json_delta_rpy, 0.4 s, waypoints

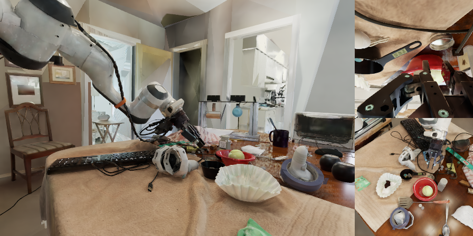R 738 79 70, 29 -64 -71, 91 41 1, 23. Camera 168 -378 244, 68 73 -9, 73 -68 2

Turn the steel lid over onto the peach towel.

{"arm": {"position": {"x": 2.7, "y": -0.9, "z": -8.0}, "rotation": {"roll": 0.0, "pitch": 0.8, "yaw": 0.6}, "grip": 0.27}}
